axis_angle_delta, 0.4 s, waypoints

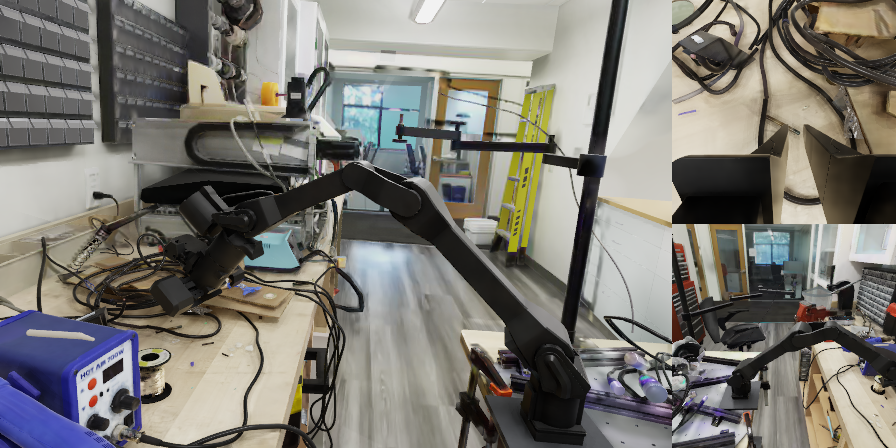R 587 -187 47, 59 -23 -77, -34 -94 1, 13. Camera 285 562 381, 4 -98 -21, -100 -6 6

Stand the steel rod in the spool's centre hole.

position: 1.0 -0.3 -1.7; rotation: 0.03 -0.01 1.00 24.7; gripper: 2.2
